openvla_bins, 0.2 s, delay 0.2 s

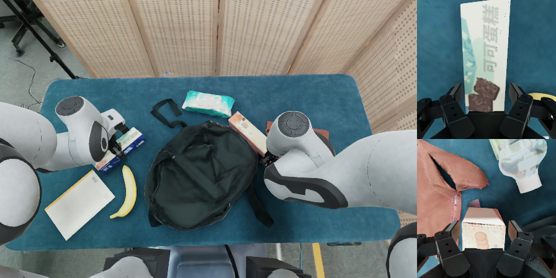R 240 54 831, 13 27 95, -71 70 -10, 68. L -355 42 870, -1 39 92, 71 65 -27, 67. Camera 856, -1 -38 -93

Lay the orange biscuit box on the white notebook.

128 128 128 128 129 128 146 128 128 128 127 128 128 139
